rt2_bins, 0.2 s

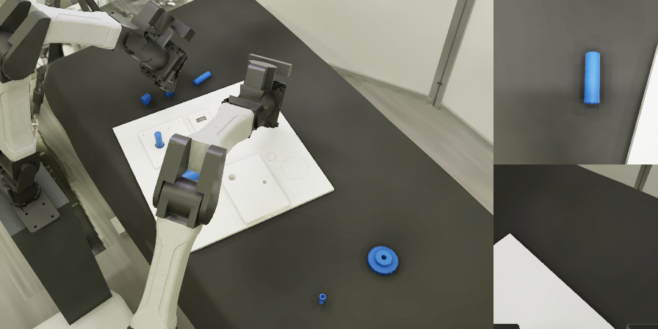R 536 63 50, 68 39 -62, 51 -86 1, 17. L 409 298 39, 52 5 -85, 11 -99 0, 30. Camera -62 -598 1098, 37 45 -81, 78 -63 0

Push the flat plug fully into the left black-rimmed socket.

0 129 128 124 128 128 128 255 128 128 128 128 128 128 151
